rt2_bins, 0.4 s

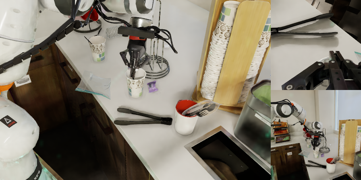R 530 50 138, -50 -23 -84, -42 91 1, 7. Camera -74 -494 768, 56 50 -66, 66 -75 0

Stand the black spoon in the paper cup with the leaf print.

0 128 128 128 128 128 128 255
